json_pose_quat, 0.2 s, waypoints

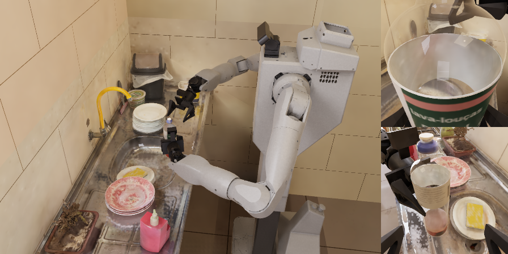R 519 26 285, 36 82 -44, 92 -38 5, 88. L 537 112 215, 33 -94 -9, -94 -33 2, 60. Base. Head 0 44. Camera 233 1597 1315, 11 -82 -56, -99 -14 0
{"right": {"position": [0.519, 0.026, 0.285], "rotation": [0.276, -0.697, -0.485, -0.451], "gripper": 0.088}, "left": {"position": [0.537, 0.112, 0.215], "rotation": [0.396, 0.608, -0.421, 0.544], "gripper": 0.060}, "base": [0.000, 0.000, 0.000], "head": [0.000, 0.772]}

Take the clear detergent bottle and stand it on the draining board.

{"right": {"position": [0.510, 0.006, 0.295], "rotation": [0.278, -0.698, -0.485, -0.448], "gripper": 0.090}, "left": {"position": [0.529, 0.135, 0.208], "rotation": [0.383, 0.622, -0.403, 0.551], "gripper": 0.019}, "head": [0.000, 0.779]}
